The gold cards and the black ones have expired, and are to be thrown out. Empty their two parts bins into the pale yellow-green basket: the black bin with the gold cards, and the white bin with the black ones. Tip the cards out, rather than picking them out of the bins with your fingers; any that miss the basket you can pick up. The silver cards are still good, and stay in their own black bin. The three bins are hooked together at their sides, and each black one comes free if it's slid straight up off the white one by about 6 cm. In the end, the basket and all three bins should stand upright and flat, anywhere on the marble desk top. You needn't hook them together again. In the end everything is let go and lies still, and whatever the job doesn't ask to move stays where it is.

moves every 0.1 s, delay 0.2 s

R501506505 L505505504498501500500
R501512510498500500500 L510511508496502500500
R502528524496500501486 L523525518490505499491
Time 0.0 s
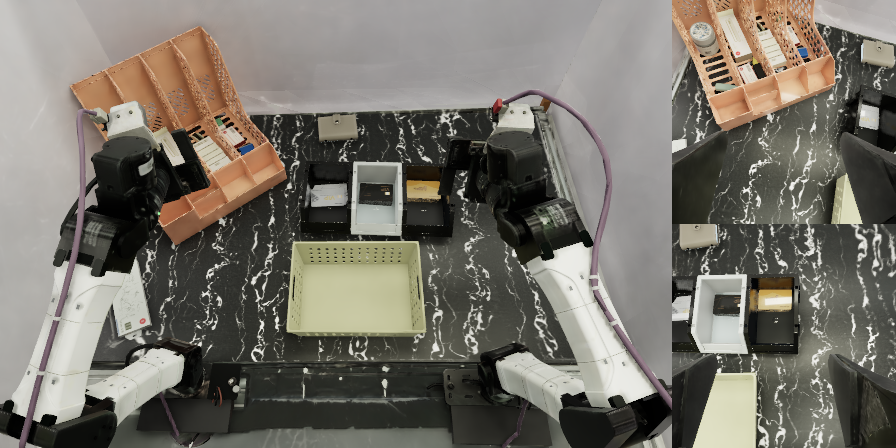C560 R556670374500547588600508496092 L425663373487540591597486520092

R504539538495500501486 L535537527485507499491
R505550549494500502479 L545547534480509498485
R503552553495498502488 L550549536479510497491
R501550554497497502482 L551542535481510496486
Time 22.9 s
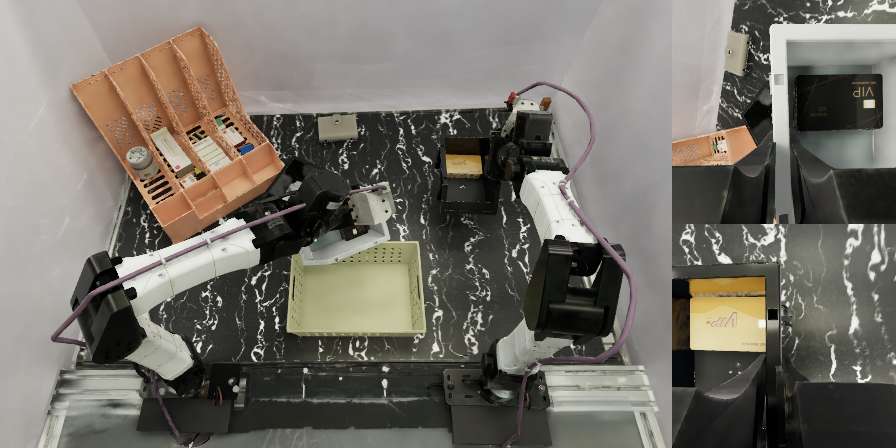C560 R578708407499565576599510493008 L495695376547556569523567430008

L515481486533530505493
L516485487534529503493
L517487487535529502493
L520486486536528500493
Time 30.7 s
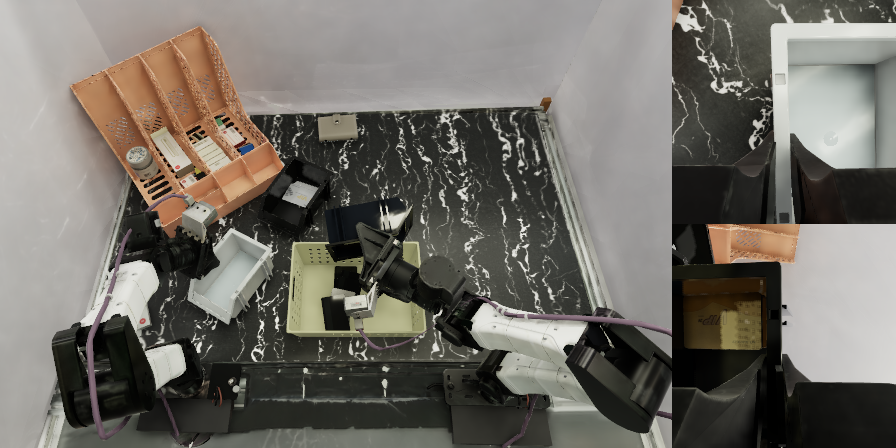C560 R504697357417503556489401488008 L426738365546568557584488447008

R497473480527488508493 L510506494499502494535
R498467479527488509493 L511507491498502494535
R500457478528489509493 L511508490497501494529
R501453478528490509493 L510508489497501494500
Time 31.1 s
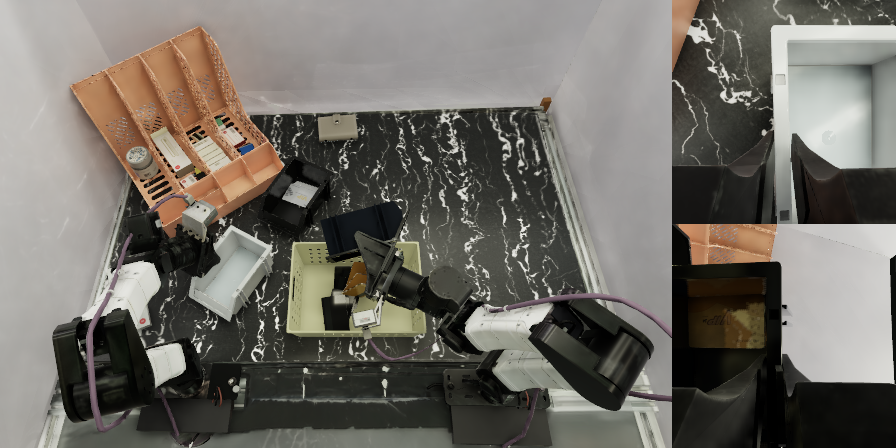C560 R504697353411492546493405470008 L425738368546566560584490446026

R501457480525492507493 L508502490497501495500
R501462482522493505493 L505492494498501497500
R501471485517495503493 L500472500500501499500
R500477490513497503493 L497456504501500501500
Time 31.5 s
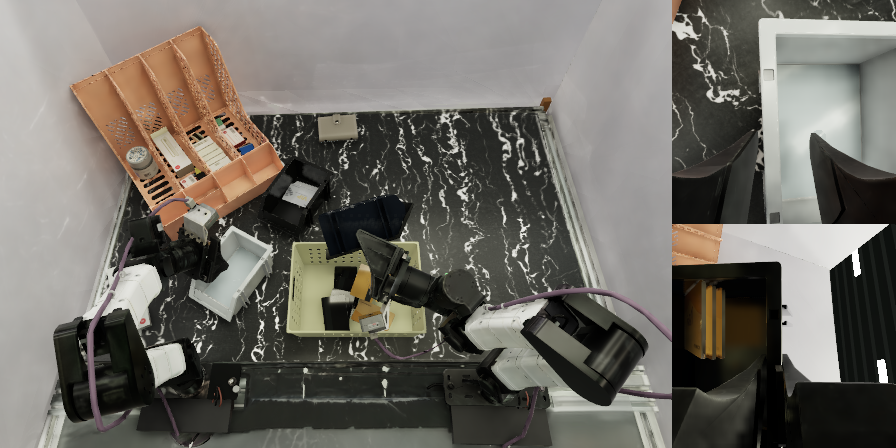C560 R504687348409476534504413450008 L427739366549565558583486446042

R498486495508498501493 L494440507501501505500
R496493499505499500493 L495436503499501508500
R496496502503500500493 L497442491490502515500
R497497503 L498449481482501521500
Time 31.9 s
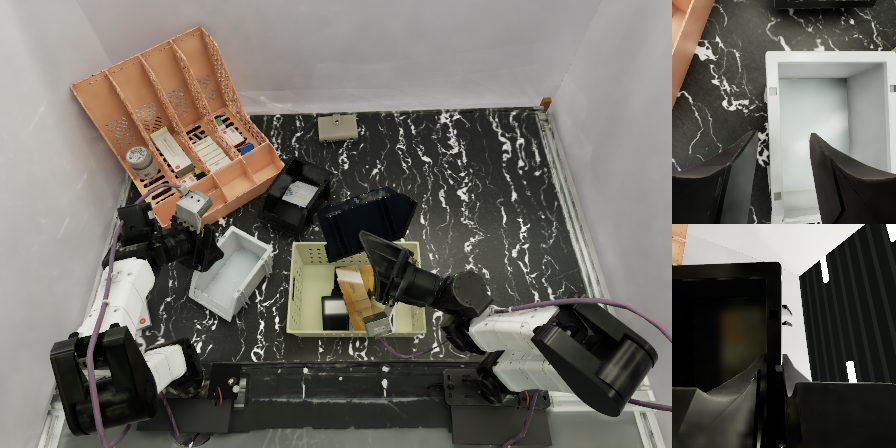C560 R505681345409470527509420441008 L427726369549563561583489445042

R497497503 L499464477481501522500
R497497503 L494480476481499520500
R497497503 L489499476484497514500
R497497503 L488505481488496510500
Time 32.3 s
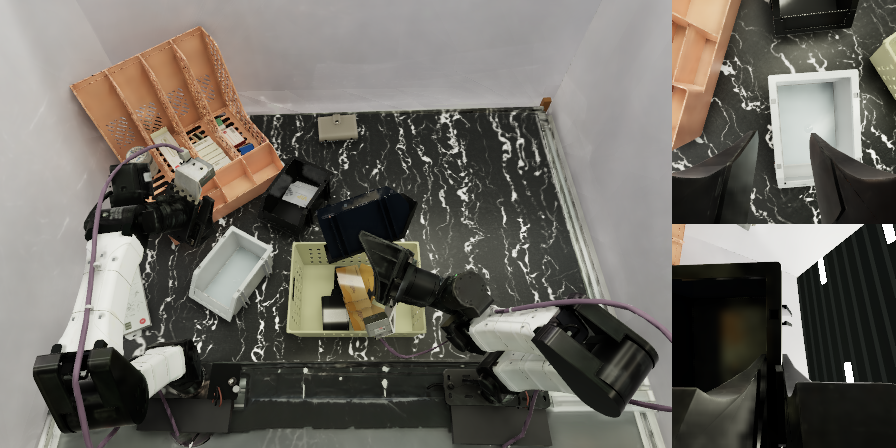C560 R505680344408470527509420440008 L429706370542572556582497442042

R498496502 L490503488493497507500
R499498501 L492500493496498506500
L494498496498499505500
L495497498499499505500
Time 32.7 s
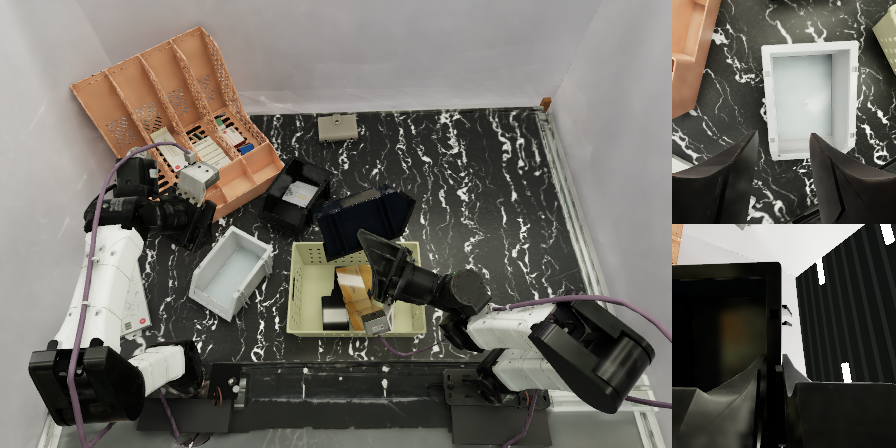C560 R504680345409469526509421439008 L427708365536580548583496444042

L496496499499499504500
L498496500
L498498500
hold
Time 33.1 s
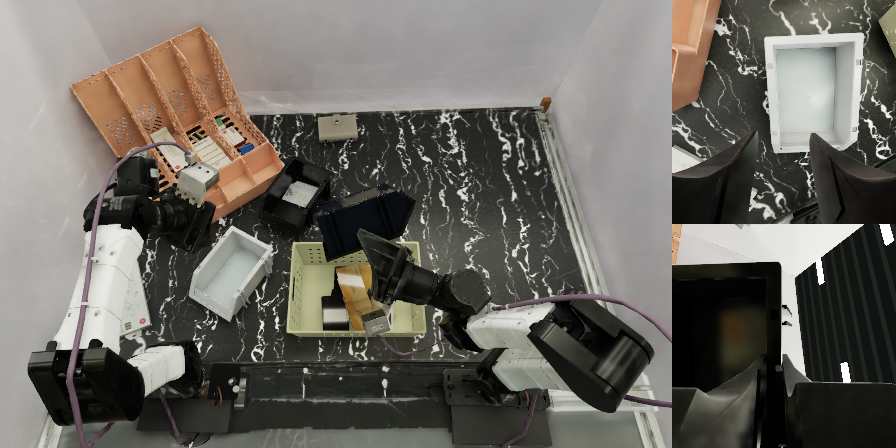C560 R504680345409469526509421439008 L426707364532582547584499445042

hold
hold
hold
R502501502496502499493
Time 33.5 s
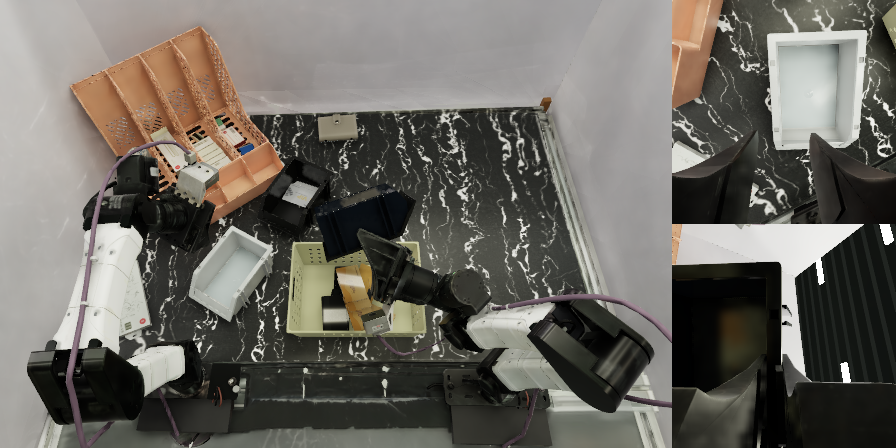C560 R504680345409469526509421439008 L426707364531583547584499445042

R505502504493504499493
R510506508483508497493
R514512512474511495493
R517522516464514493493
R518533522457516491493
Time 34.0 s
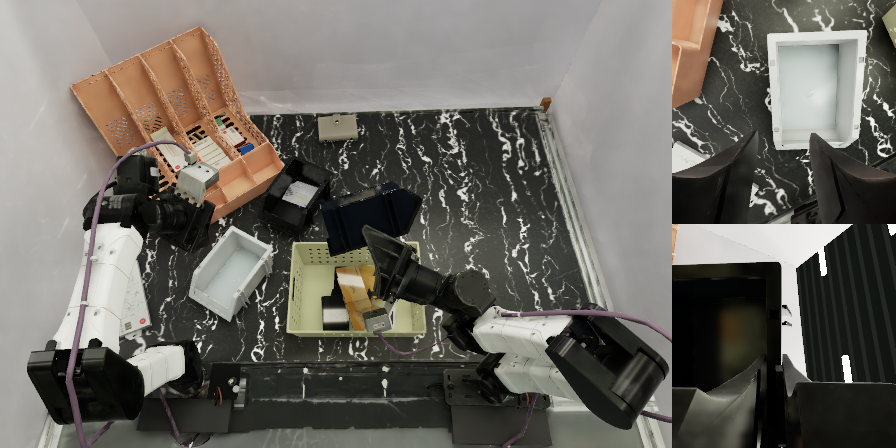C560 R508676345411468534507419442008 L426707364531583547584499445042

R519548528452518489493
R520559531449519488493
R525561530449520490493
R528560527450520493493
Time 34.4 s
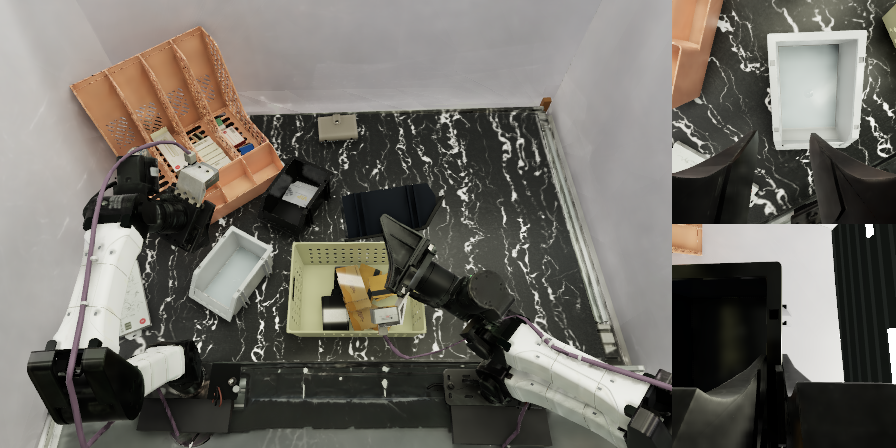C560 R514672348417476551504407463008 L426707364531583547584499445042

R534553523452521497493
R538548521454522500493
R542542521456523503493
R542537519457523506493
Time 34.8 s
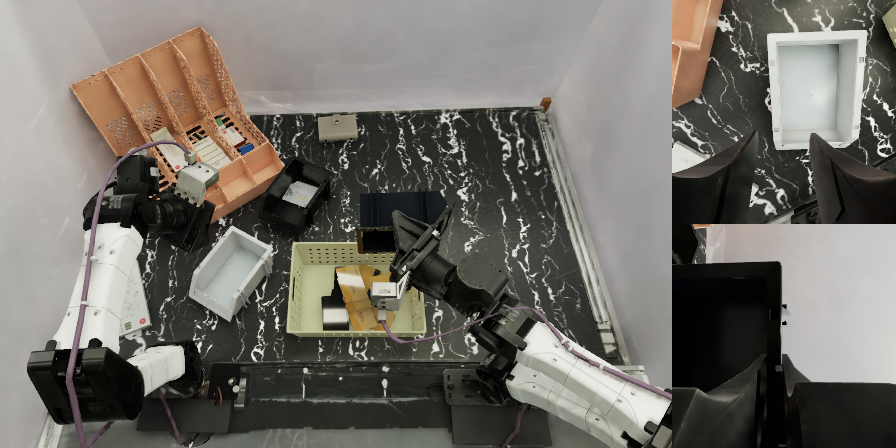C560 R521682355428505569497400504008 L426707364531583547584499445042

R541534517458522509493
R539532515459521511493
R538530512460520514493
R535527509462520517493
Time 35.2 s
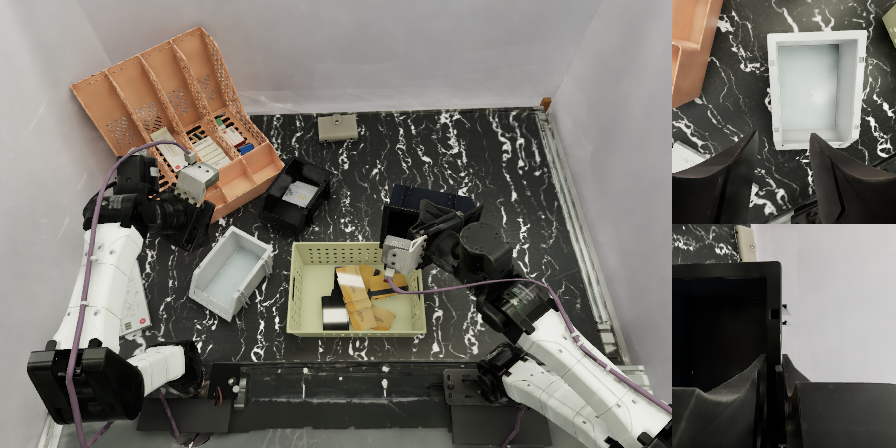C560 R536686365449529581511409540008 L426707364531583547584499445042

R533527507463520520493
R531529506464520522493
R531529505466520524493
R529528505468521526493
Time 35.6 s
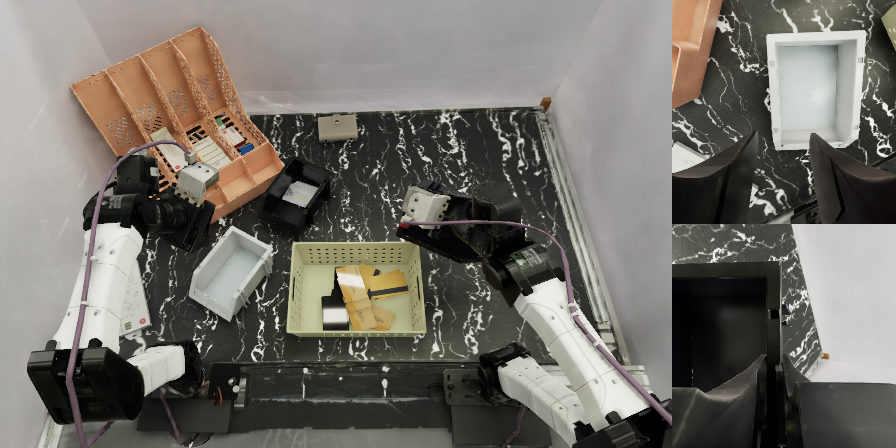C560 R549690373464547580536428559008 L426707364532583547584499445042

R527529505470521528493
R525529504472521529493
R523529504475522531493
R521528504477523532493
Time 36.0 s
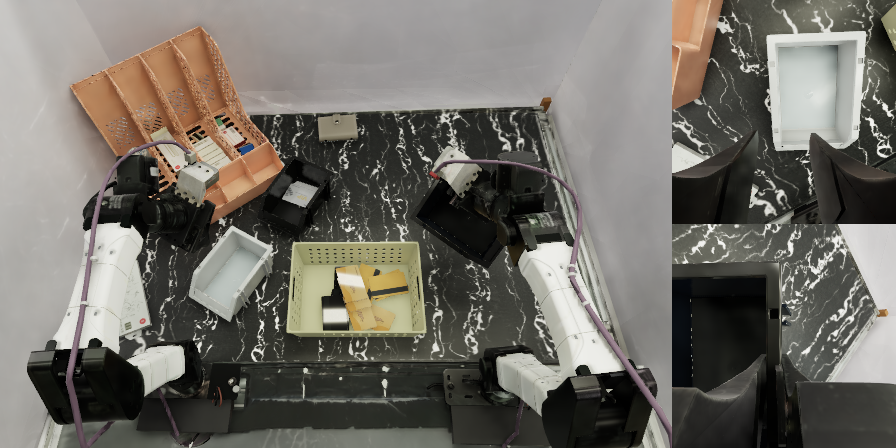C560 R561694379472558576561449561008 L426707364532582547584499445042

R518529504480525533493
R516529505482526534493
R514531505486527533493
R512532508490528532493
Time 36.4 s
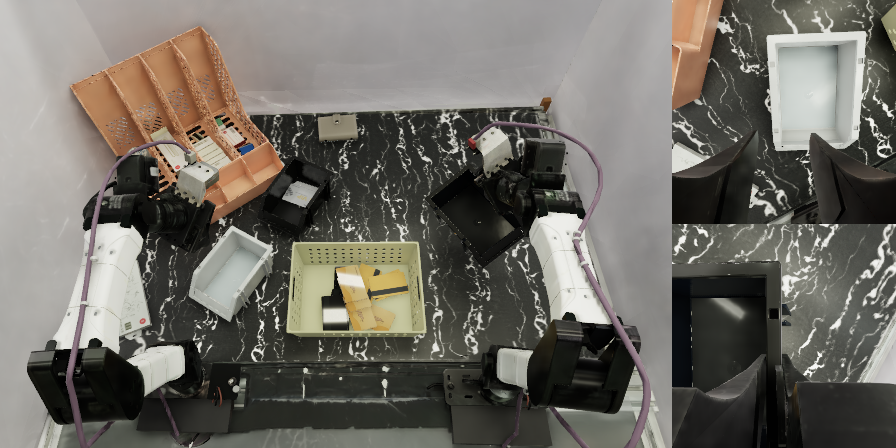C560 R573704385477566571587480546008 L426707364532582547584499445042

R506540506494523527493
R501552501494518523493
R495565496494510518493
R492567495496505514493
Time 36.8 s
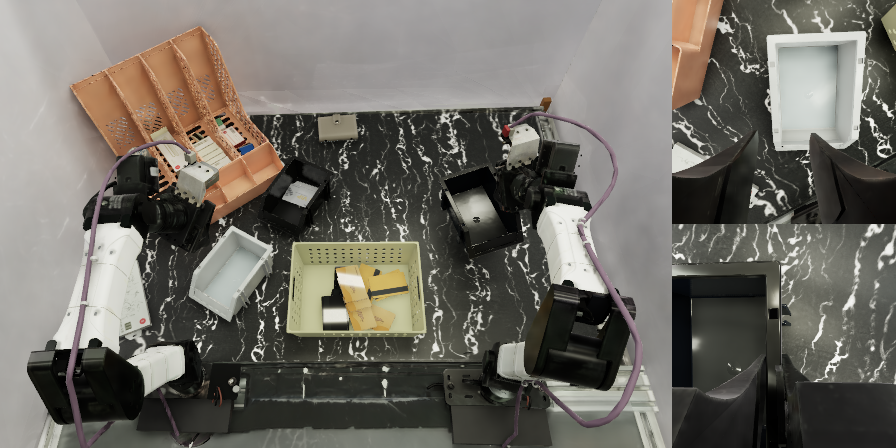C560 R579711389482565574597499525008 L426707364532582547584499445042

R491558496498502510493
R491547496500501508493
R492530498501500507493
R492521497501500507493
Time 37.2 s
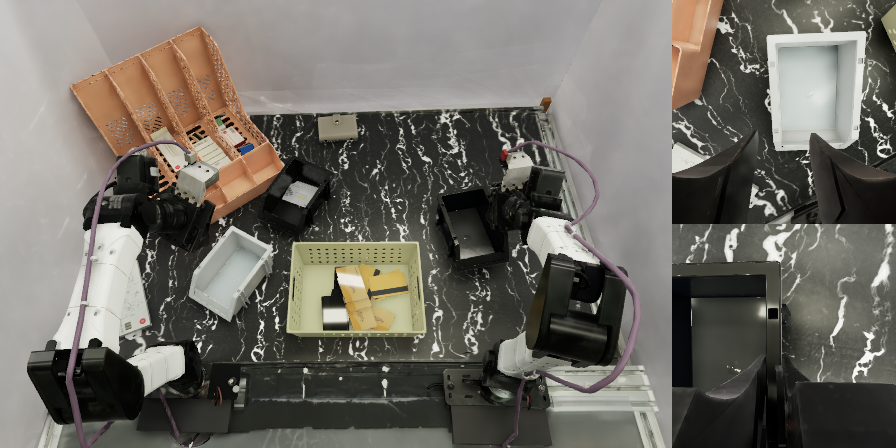C560 R580730388482568571598507517008 L426707364532582547584499445042

R491514495500500507493
R490512491498500507493
R490512488497499508534
R489513487495499508534
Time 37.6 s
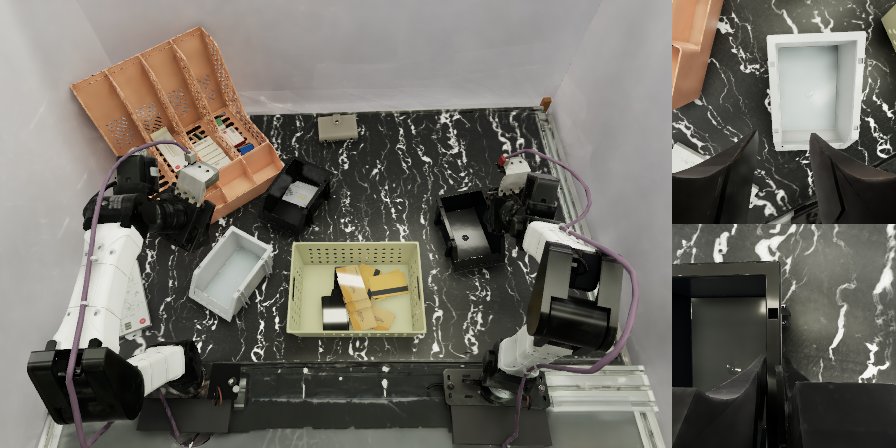C560 R580734390483564575598506517008 L426707364532582547584499445042

R489515485494499508529
R490517483493499508500
R492511483493500506500
R495501487494500504500
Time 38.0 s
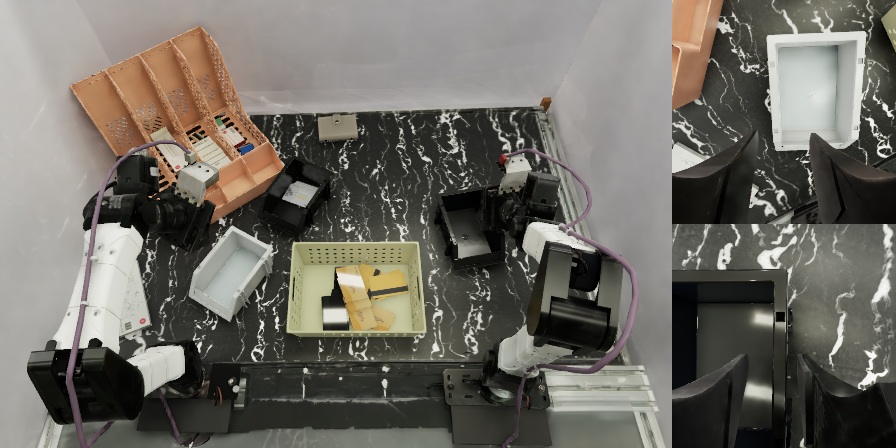C560 R580733391481562576598507518041 L426707364532582547584499445042

R500479494497500502500
R503460497499499500500
R505439499499499497500
R505428498497499494500
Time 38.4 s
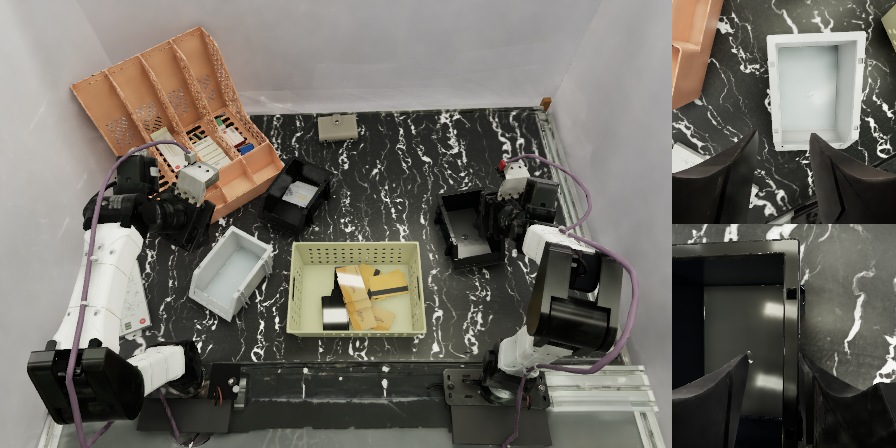C560 R579734388479566572598513517041 L426707364532582547584499445042

R499433484487498490500
R495444468476498486500
R494464461474498486500
R494479459475498487500
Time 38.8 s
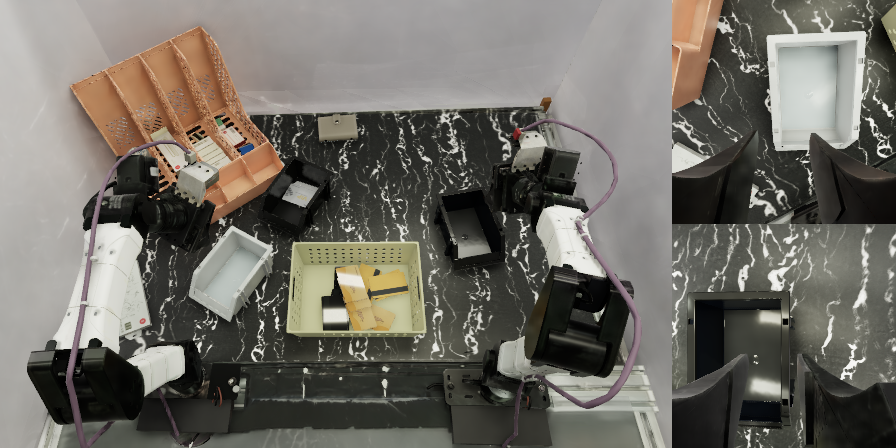C560 R581712391482565574598508517041 L426707364532582547584499445042

R499498463479499491500
R501504471484499493500
R501503481490499495500
R501501488494498495500
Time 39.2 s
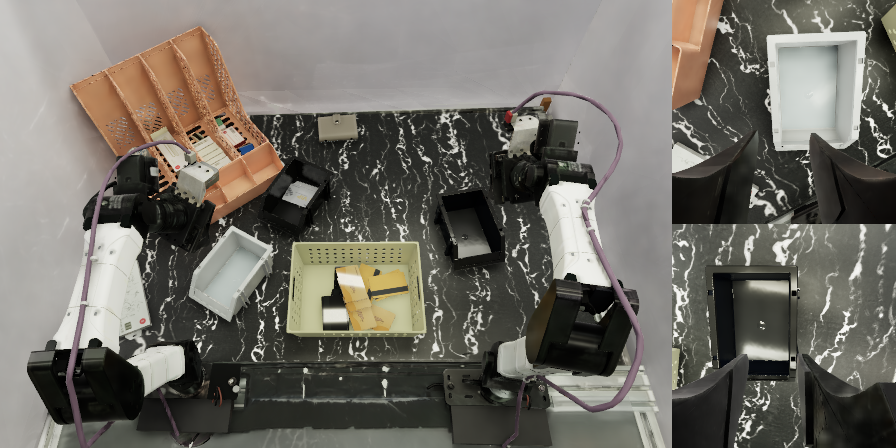C560 R578704385487577562599503516041 L426707364532582547584499445042

R500498493496498496500
R500497495497498496500
R500496497498498497500
R501497498
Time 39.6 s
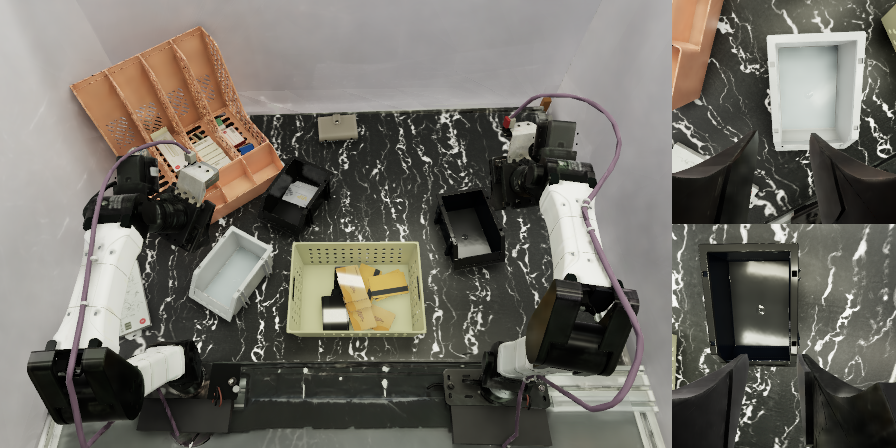C560 R578705382489581557599502516041 L426707364532582547584499445042

hold
hold
hold
hold
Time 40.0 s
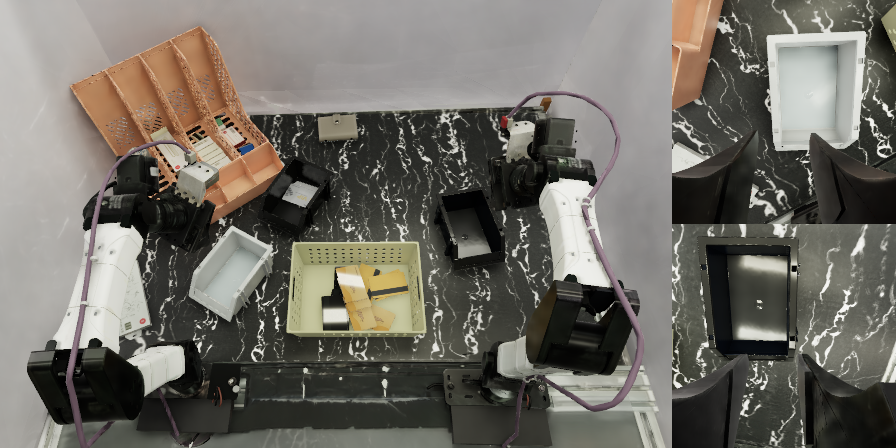C560 R579704381490582556598500518041 L426707364532582547584499445042

hold
hold
hold
hold
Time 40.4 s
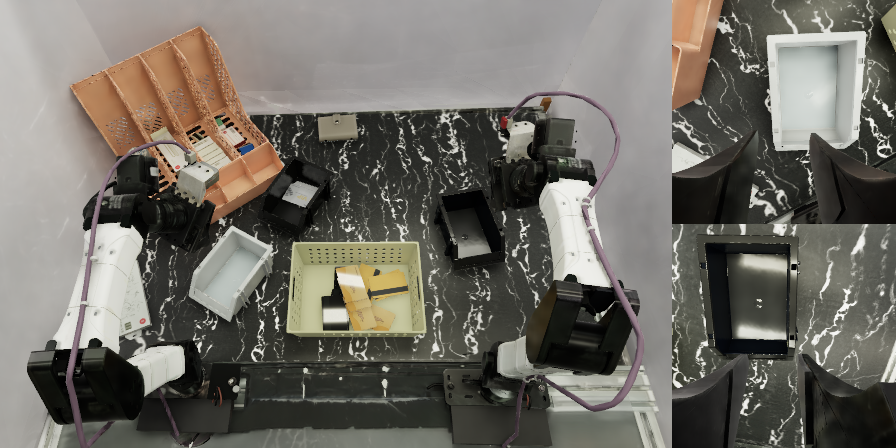C560 R579704381490583556598500518041 L426707364532582547584499445042

hold
hold
hold
hold
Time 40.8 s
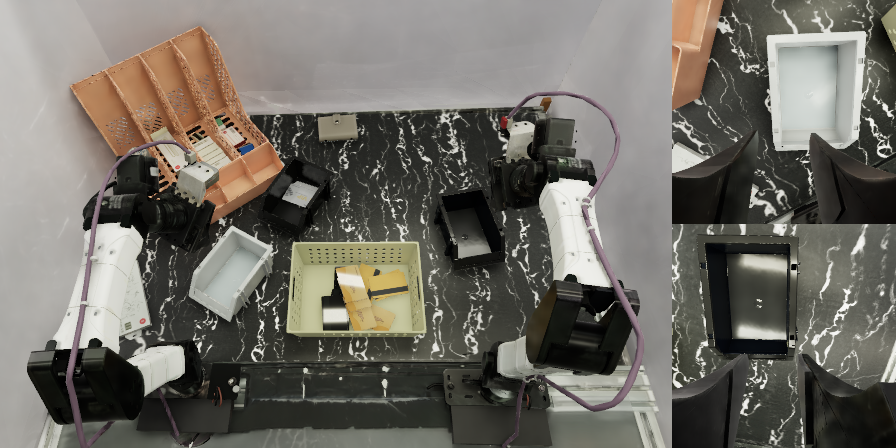C560 R579704381490583556598500518041 L426707364532582547584499445042

hold
hold
hold
hold
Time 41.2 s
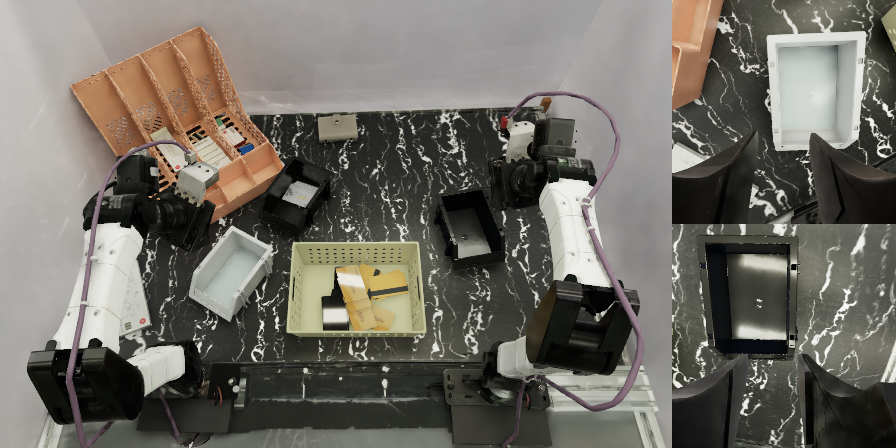C560 R579704381490583556598500518041 L426707364532582547584499445042

hold
hold
hold
hold
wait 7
done
